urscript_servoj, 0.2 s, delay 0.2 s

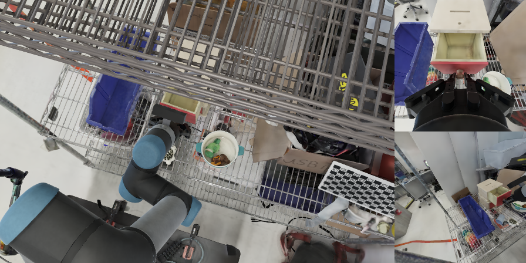R joints -193 -68 133 -189 -83 -10, 568 35 165, 58 0 -82, -1 -100 0, 22. Camera 241 -146 1362, 25 9 -96, 32 -95 0
servoj([-3.3738, -1.1896, 2.3238, -3.3065, -1.4416, -0.1809])
rq_move(190)

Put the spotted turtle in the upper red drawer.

servoj([-3.4048, -1.2934, 2.3632, -3.1871, -1.4006, -0.2996])
rq_move(88)
